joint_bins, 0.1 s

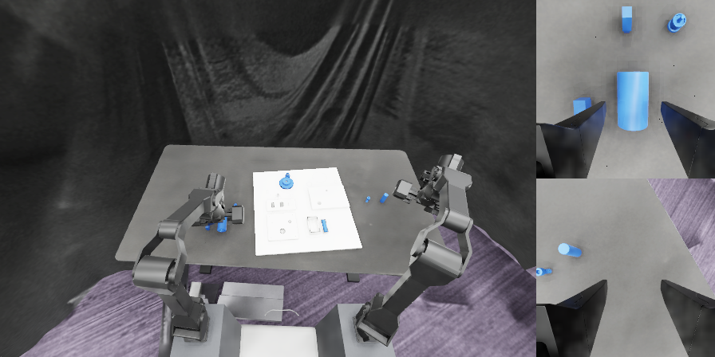R joints -33 107 89 -52 0 0, 358 -485 120, 28 -19 -94, -55 -84 0, 50. L joints -7 98 61 -41 -2 -10, 340 216 45, 23 1 -97, 5 -100 0, 52. Camera -90 22 844, 62 2 -78, 0 -100 -2

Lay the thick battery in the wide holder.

128 128 128 128 128 128 149 128 130 126 132 128 128 154
